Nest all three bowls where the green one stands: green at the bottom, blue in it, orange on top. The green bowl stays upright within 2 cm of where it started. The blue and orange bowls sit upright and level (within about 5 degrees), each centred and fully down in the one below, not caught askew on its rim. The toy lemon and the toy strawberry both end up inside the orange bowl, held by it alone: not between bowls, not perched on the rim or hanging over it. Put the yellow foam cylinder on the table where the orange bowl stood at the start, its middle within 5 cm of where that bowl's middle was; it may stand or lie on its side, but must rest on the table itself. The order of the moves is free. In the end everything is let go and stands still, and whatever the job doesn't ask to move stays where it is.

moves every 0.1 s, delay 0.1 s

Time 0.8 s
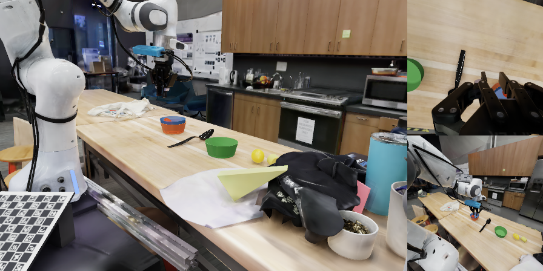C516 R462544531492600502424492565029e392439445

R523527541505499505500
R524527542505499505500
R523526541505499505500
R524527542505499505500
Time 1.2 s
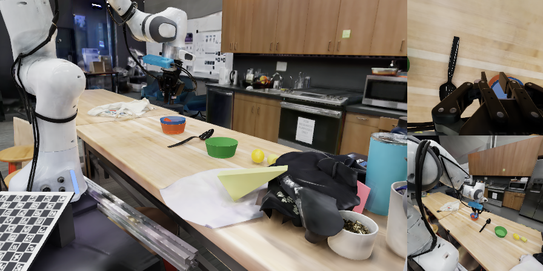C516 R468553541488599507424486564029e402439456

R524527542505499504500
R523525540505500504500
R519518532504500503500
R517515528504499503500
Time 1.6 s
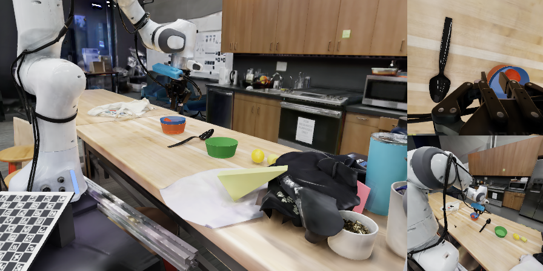C516 R474561551484598511425481564029e410441466

R515511525503499502500
R514509524503499502500
R513508522503499502500
R511507519503499502500
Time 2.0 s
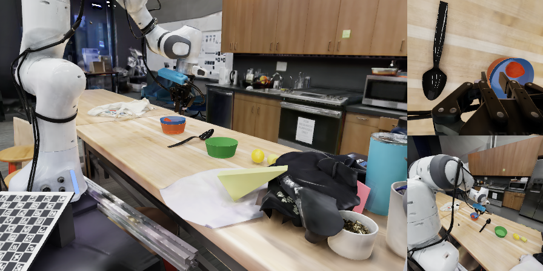C516 R476564555483598512425479563029e414443471

R510506517503500501500
R509505515503500501500
R509504514503500501500
R508504514503499501500
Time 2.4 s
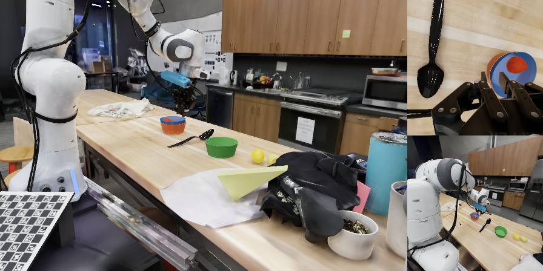C516 R478566558482597513426477563029e417445474

R508503513
R507502511
R506500509
R505499508
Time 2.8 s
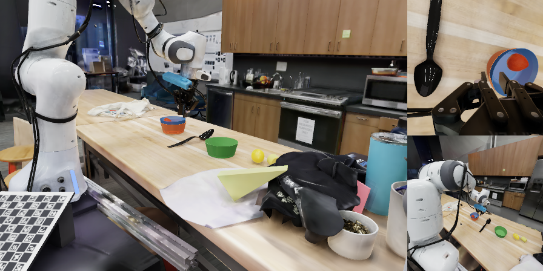C516 R479568560481597514426477563029e418446476

R504498507
R504499505
R503500503
hold
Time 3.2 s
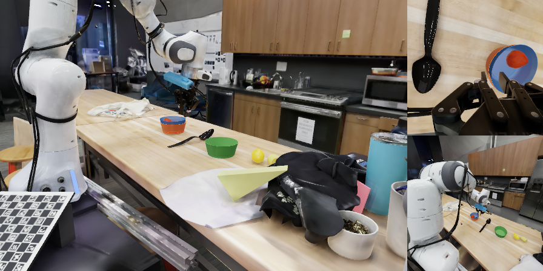C516 R480567561481597515425476562029e419446476

hold
hold
hold
hold
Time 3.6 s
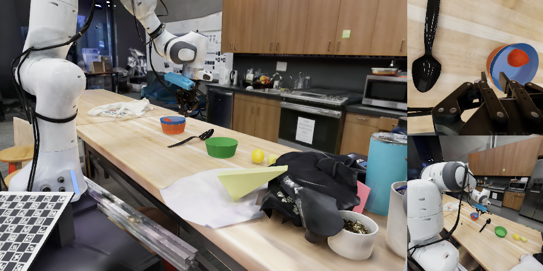C516 R480568562481597516425476562029e419447477

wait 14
R497506502
R496512504
R495516505
R495519506
R497519506
R498517506
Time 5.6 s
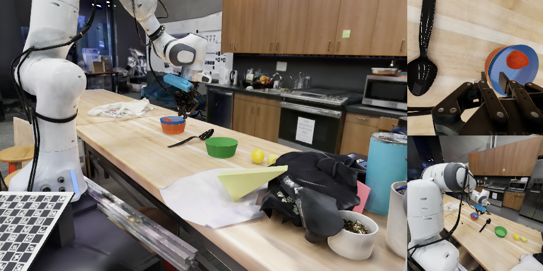C516 R478571563480597515425475562029e420447478

R499515506
R499514506
R499514506
R499512506
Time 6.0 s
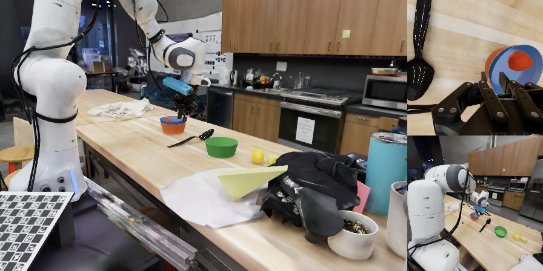C516 R478574564480597515425475562029e420448480

R500510505
R500507504
R501505504
R501504504
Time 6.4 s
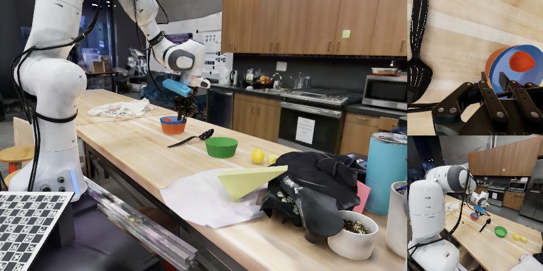C516 R478575564480597514425475562029e421449481

R501504504
R500504503
R500504501
R500502499
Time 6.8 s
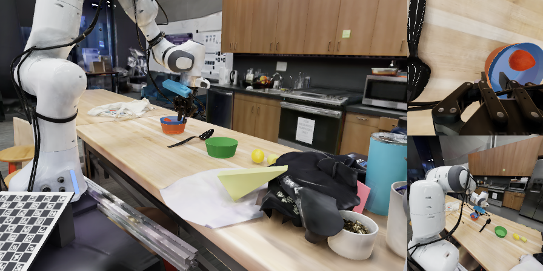C516 R478576565481597515425476562029e421449481

R501501498
R501499498
R500499498
hold
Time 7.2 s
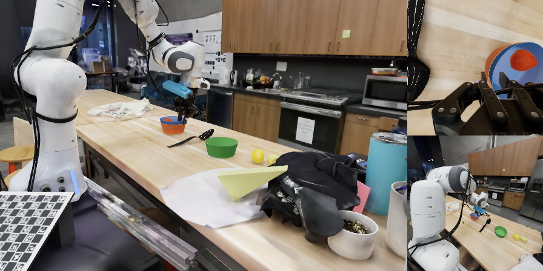C516 R478576565481597515425476562029e421449481

hold
hold
hold
hold
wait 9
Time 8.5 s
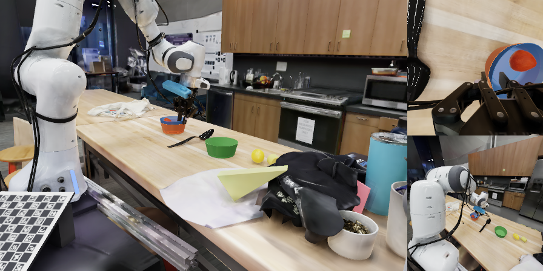C516 R478576565481597516425475562029e421449481

hold
hold
R501500500500501500472
R501500500500501500472
R501500500500501500475
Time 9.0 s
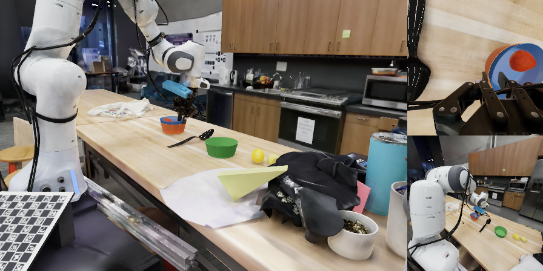C516 R478576565481597516425475562016e421449481

R500500500500501500485
R500500500500500500495
R500499500
R500487500
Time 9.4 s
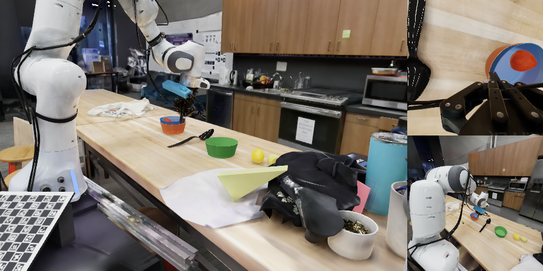C516 R478576565481597516425475562002e421448480

R500475500
R500455500
R499440498
R499450497
R501466496
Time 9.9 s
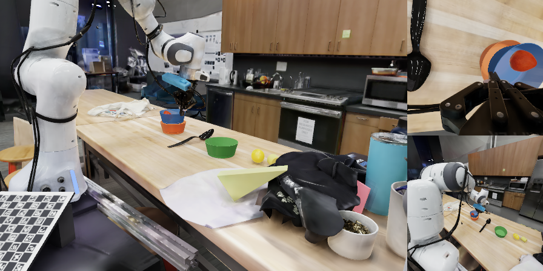C516 R477563566482597518425474561002e418446477

R501485495496501501499
R502498496496500501499
R503503496496500501499
R503503497496500501499
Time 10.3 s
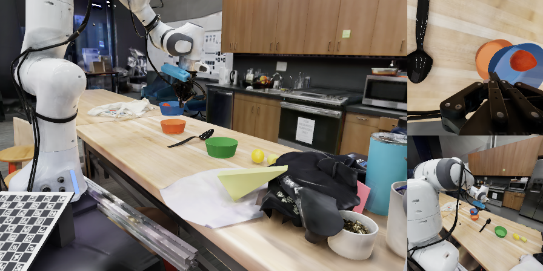C516 R477559565482597518425474561002e416444474

R503502498497500501499
R503501501
R503500503
R503500504
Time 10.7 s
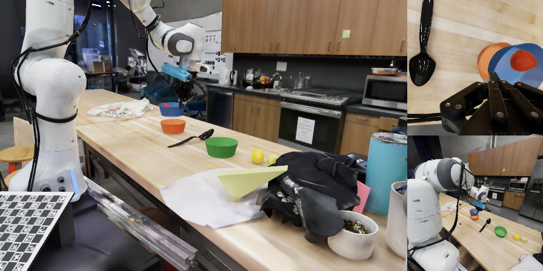C516 R477560564481597516426475562002e416445474

R502500503
hold
hold
hold
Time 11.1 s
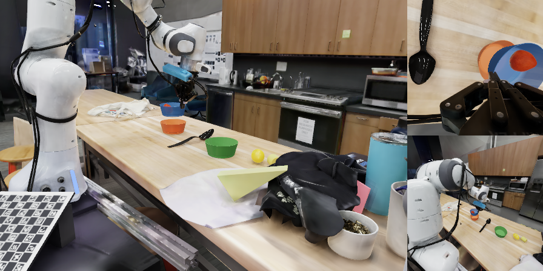C516 R478560565481597516426475562002e417445475

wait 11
R507500493e501500498
R530501476e507501496
R560502448499500499499e515502493
R590503415e524504489
R574502429e521504491
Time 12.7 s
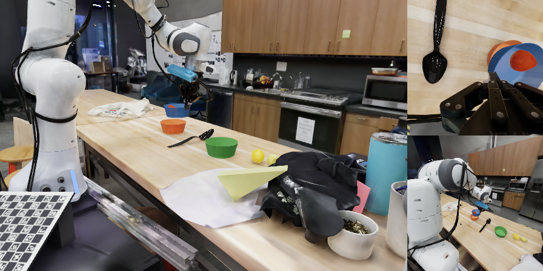C516 R490560553482597515426476563002e419445473

R582504412e526506490
R581505397e529508488
R584506376500497501499e532509485
R563506405e527508489
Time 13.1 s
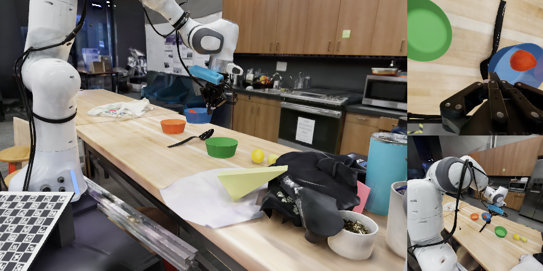C516 R514560522482597515427477564002e425446468

R553505406501497501499e525508488
R539505421501497500499e521508490
R529505438501496500499e518507493
R519504461500497500499e514506496
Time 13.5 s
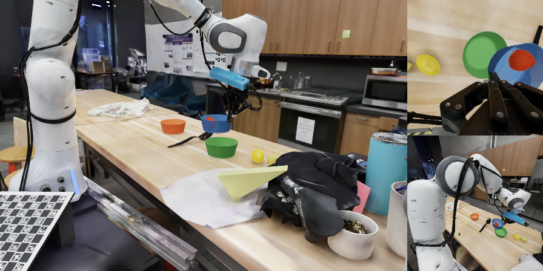C516 R527560492482597516427476564002e430447463

R511504484
R507504500
R505504504
R505504503
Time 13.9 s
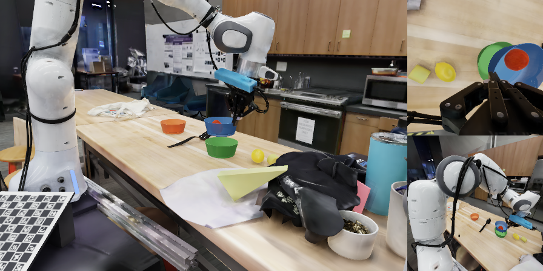C516 R528560488482597516427476563002e431447462

R504504502
R504503500
R502501499
R501500498
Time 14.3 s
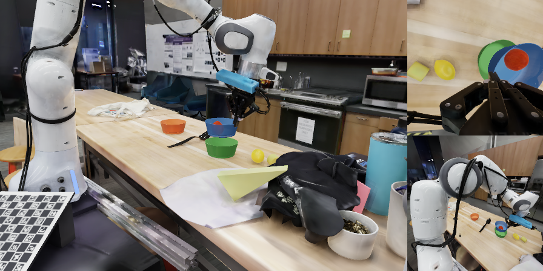C516 R529561489481597515425476562002e432448463

R500499498
R500499499
R499499500
hold
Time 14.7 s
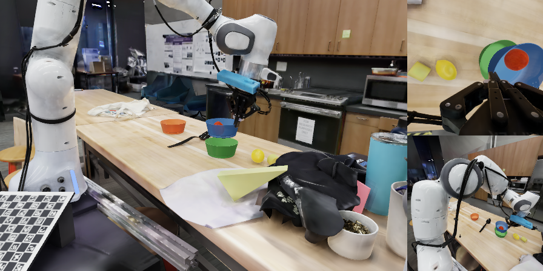C516 R530561488481597515425476562002e433448463

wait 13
R498511500
R497521500
R497526500
R500530501
R504530502
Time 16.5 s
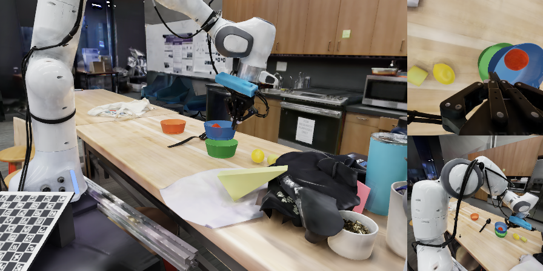C516 R527565488480597514426475562002e433449463

R506528503
R507524504
R507521504
R506519504
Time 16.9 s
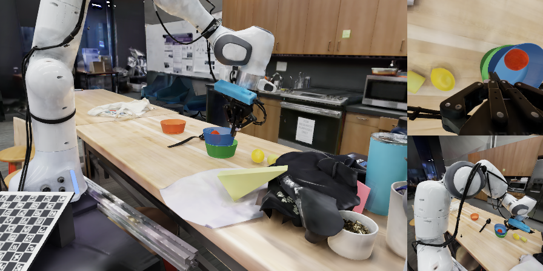C516 R527570488479597514426475562002e435450464

R506519503
R506519503
R506517503
R506514503
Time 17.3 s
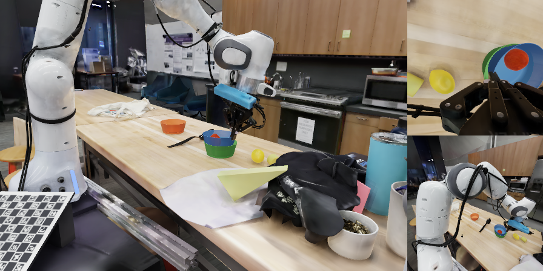C516 R527573488479597514426475562002e436451465

R506512503
R506510503
R506509503
R505508502
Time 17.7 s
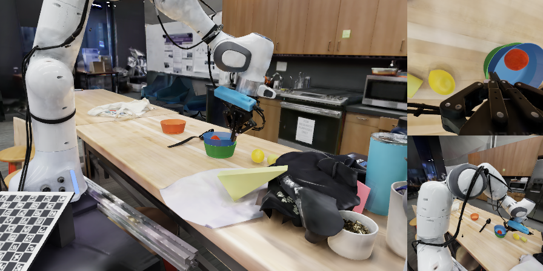C516 R528575489480597515426476562002e437451465

R504506501
R502503500
hold
hold
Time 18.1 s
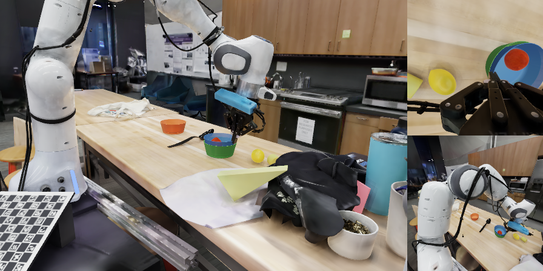C516 R528576489481597515425475562002e438452466

hold
R501500500500500500529
R501500500500500500529
R501500500500500500525
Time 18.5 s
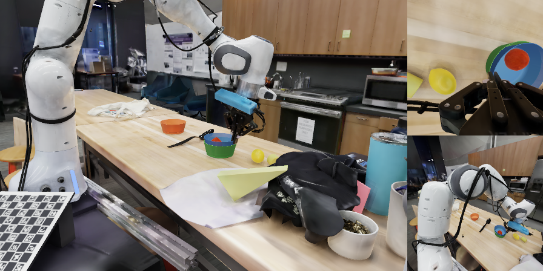C516 R529576489481597515425476562015e438452466

R500499500500500501516
R498481501499501499506
R495464502498502497500
R484462506494503494500
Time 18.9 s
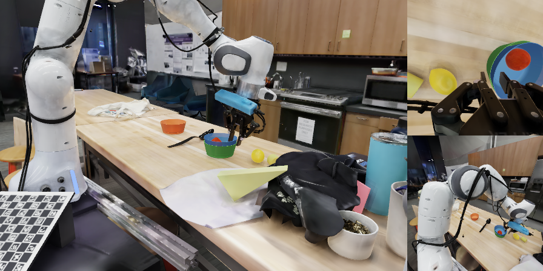C516 R529575489482597516425476562031e436451465

R473466509492504492500
R464476511491505492500
R465486508493504493500
R468494504493504494500
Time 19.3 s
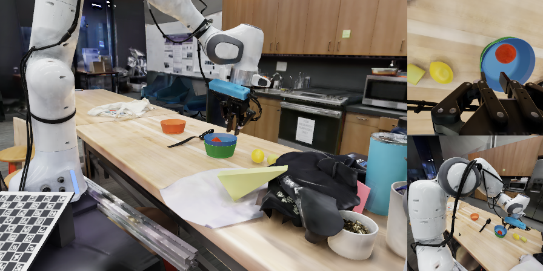C516 R525568493490599509426486566031e429447464

R473498501494504494500
R476501500494503495500
R479501501495503495500
R481500501496503496500
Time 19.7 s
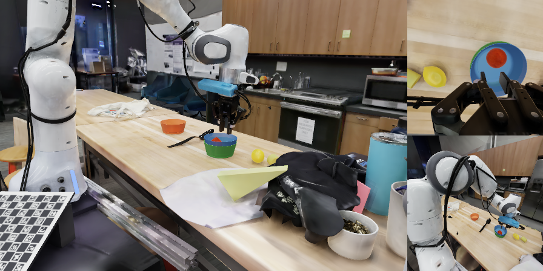C516 R520569494495600505427493568031e424444462

R482499500496503496500
R482498500496502496500
R483498501496502496500
R485496501497502497500
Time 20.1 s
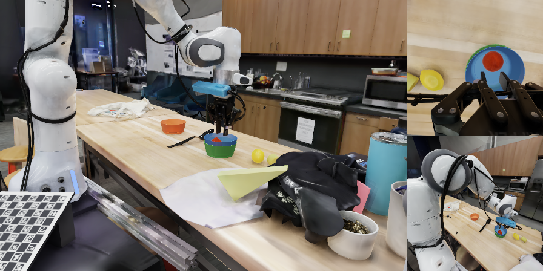C516 R518570495498600502428497569031e422444462

R487495500498501498500
R490495498
R492494497
R492495497
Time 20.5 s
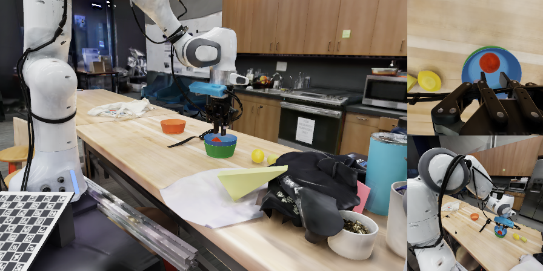C516 R516570495499600502428498570031e421443461

R493495497
R493495498
R495496499
R497498499
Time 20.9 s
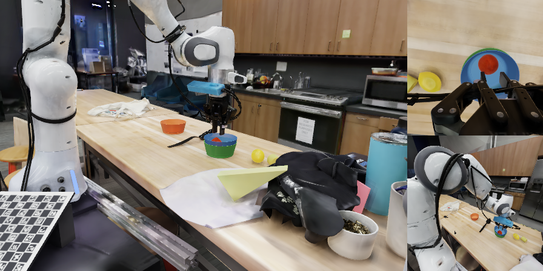C516 R515569495500600500429499570031e419442461

hold
R501501498
R502501499
R502501500
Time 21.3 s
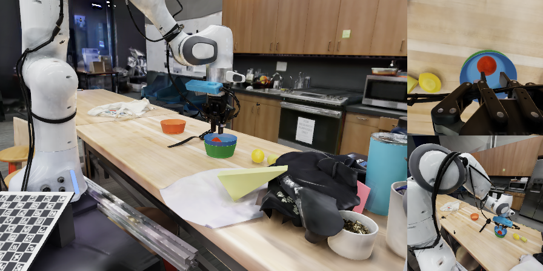C516 R514569495500600500429499570031e418442460

R502501501
R502501501
R502501501
R502501500
R502501500
R502501500
R502501500
R502501500
R502501500
R502501500
R502501500
R502500500
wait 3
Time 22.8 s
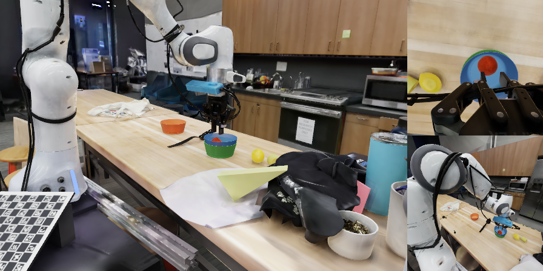C516 R515569495500600500429500570031e419442460

hold
hold
hold
R500510500500497500526
R501518500500494500526
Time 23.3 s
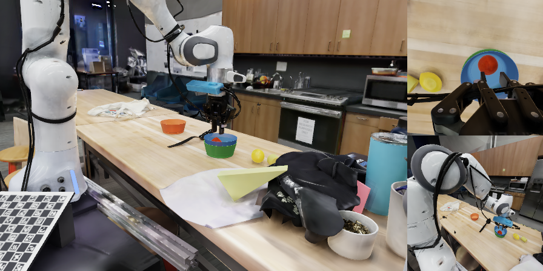C516 R515569495500600500428500570034e419443461

R501522500500493500523
R501524500500495500513
R500522501501497500500
R499518502
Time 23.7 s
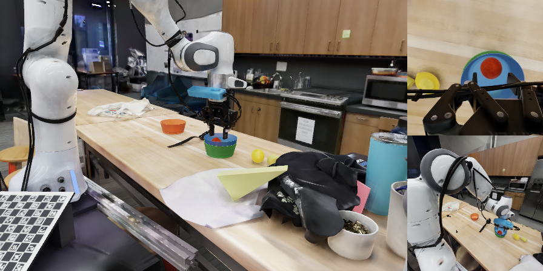C516 R515575494500600498424501566057e422444463

R498514503
R498512503502499500500
R497511503
R497511504
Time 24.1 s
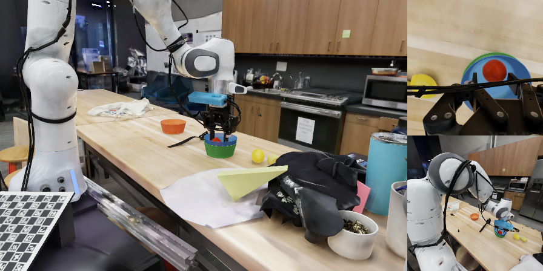C516 R516579494500600498424501565057e425445465

R497510504
R496507504
R496505504
R496502504
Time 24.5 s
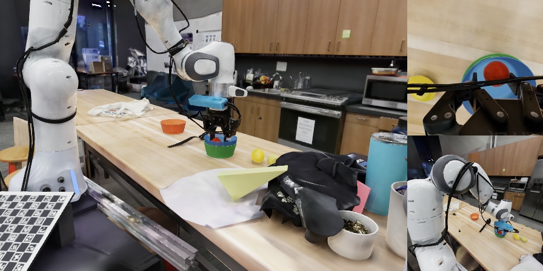C516 R516581494500600498423501564057e426446466

R496501505
R496501505
R496501505
R496501504
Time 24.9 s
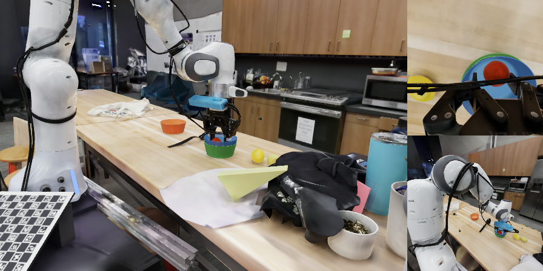C516 R516581494500600499424501564057e426446466

R496501502
R497501500
R498500498
R499499498
